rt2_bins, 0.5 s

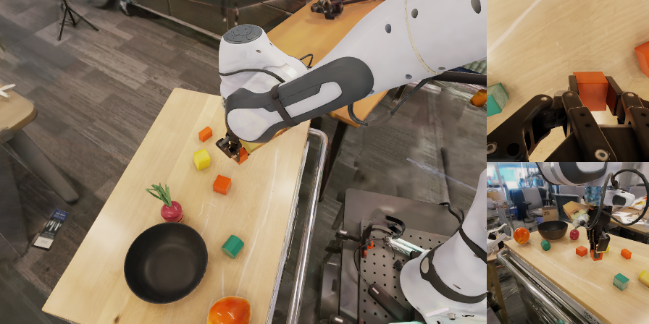R 520 -161 54, 0 0 -100, 57 82 0, 32. Camera 384 329 722, 15 -57 -81, -97 -26 0

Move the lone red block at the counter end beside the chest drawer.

0 88 104 133 128 128 187 254
